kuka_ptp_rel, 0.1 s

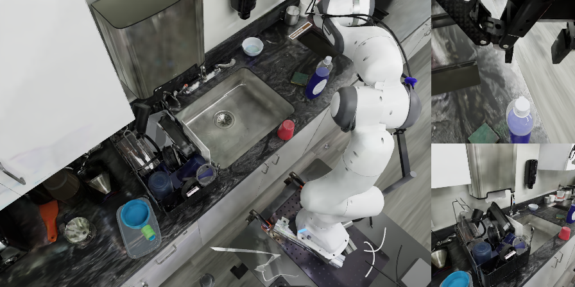R joints -47 15 -1 -89 -14 115 62, 423 -548 402, -3 -28 -96, -96 28 -5, 48. Camera 46 510 1354, 34 -32 -89, -68 -73 0

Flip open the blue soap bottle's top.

PTP_REL {A1 -0.02, A2 0.48, A3 0.21, A4 -0.02, A5 0.12, A6 -0.29, A7 -0.18}
GRIP(48.4)
